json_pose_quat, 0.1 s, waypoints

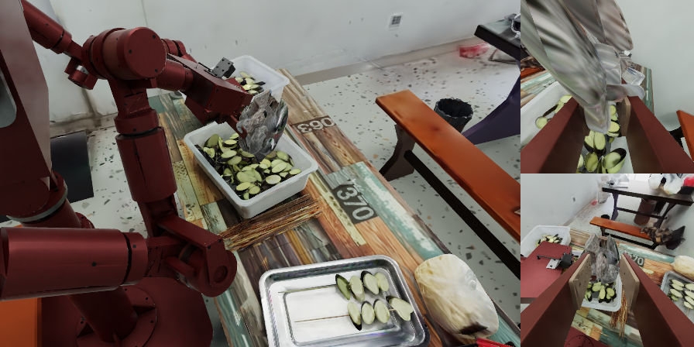R 410 -72 345, 76 28 -58, 35 -94 0, 28. L 440 -16 208, 32 -88 -34, -90 -40 19, 17. Camera 207 -660 751, 27 65 -71, 92 -39 -1
{"right": {"position": [0.410, -0.072, 0.345], "rotation": [0.083, -0.875, -0.155, -0.452], "gripper": 0.028}, "left": {"position": [0.440, -0.016, 0.208], "rotation": [0.377, 0.715, -0.399, 0.433], "gripper": 0.017}}

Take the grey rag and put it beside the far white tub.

{"right": {"position": [0.411, -0.072, 0.345], "rotation": [0.084, -0.874, -0.154, -0.453], "gripper": 0.027}, "left": {"position": [0.439, -0.017, 0.208], "rotation": [0.376, 0.714, -0.399, 0.436], "gripper": 0.000}}
